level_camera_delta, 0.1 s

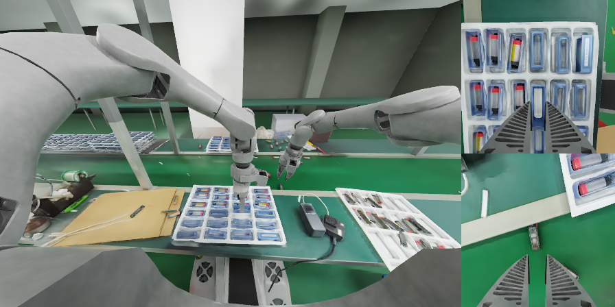R 309 536 612, -3 98 19, -94 -9 34, 32. L 39 512 387, 0 100 0, -4 0 -100, 25. Base. Camera 577, -1 50 86, 100 2 0

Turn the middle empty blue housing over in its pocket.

R498504500500500500502 L500500500500500500475 B500500500
